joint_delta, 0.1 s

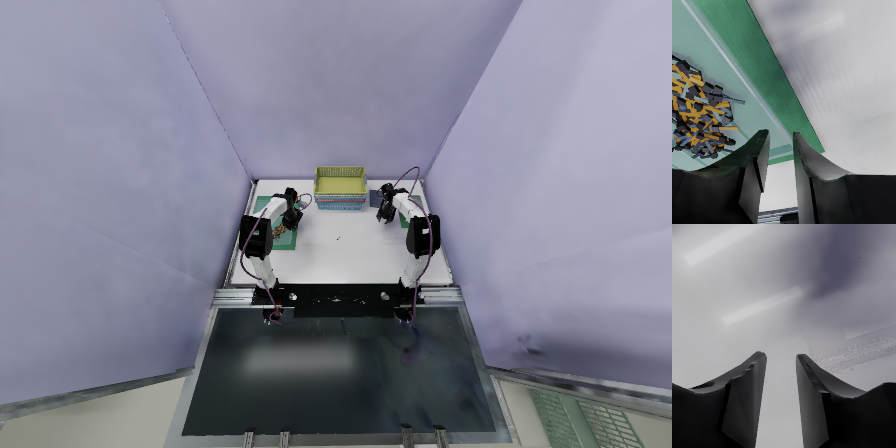R joints 7 112 88 -54 7 31, 386 -250 79, 24 -9 -97, -39 -92 -1, 28. L joints -10 111 82 -54 2 14, 349 247 55, 13 -5 -99, -40 -91 0, 19. Camera -169 17 954, 52 -1 -85, -1 -100 1

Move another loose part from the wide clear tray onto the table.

R564492484473523614501 L563508541490515556499
